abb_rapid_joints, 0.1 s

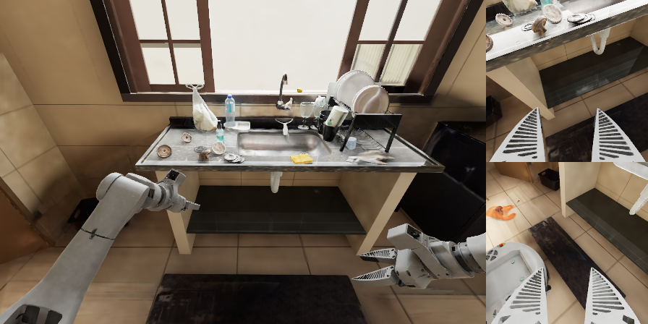R joints -90 -53 33 -123 12 -40 62, 374 -339 -12, 35 43 -83, 78 -63 0, 82. L joints 39 28 9 -115 -4 77 -21, 636 256 4, 65 -11 -75, -36 -92 -17, 98. Base. Camera 51 23 583, 84 0 -55, 0 -100 0
T_ROB_R: MoveAbsJ [-90.5,-52.5,32.5,-122.6,12.0,-40.2,62.0], vmax, fine, tool0;
T_ROB_R: g_MoveTo 81.8;
T_ROB_L: MoveAbsJ [38.8,27.7,8.7,-115.0,-3.8,76.7,-21.0], vmax, fine, tool0;
T_ROB_L: g_MoveTo 98.4;
Set_base [0.0,0.0,0.0];

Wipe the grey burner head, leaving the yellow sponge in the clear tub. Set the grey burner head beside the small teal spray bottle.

T_ROB_R: MoveAbsJ [-93.9,-57.3,39.2,-118.3,15.3,-31.6,68.9], vmax, fine, tool0;
T_ROB_R: g_MoveTo 84.0;
T_ROB_L: MoveAbsJ [32.9,31.9,11.1,-112.6,-5.0,75.8,-25.0], vmax, fine, tool0;
T_ROB_L: g_MoveTo 100.2;
